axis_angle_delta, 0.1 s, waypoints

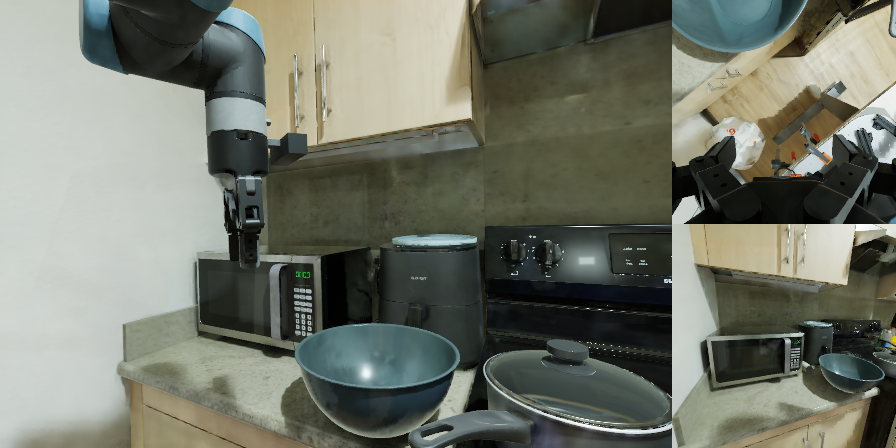R 345 -20 266, 1 -1 -100, -67 -74 0, 85. Camera 5 -292 308, 92 38 0, 38 -92 -3

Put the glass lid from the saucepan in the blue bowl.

position: 7.0 -9.0 -2.0; rotation: -0.12 -0.96 0.26 3.3
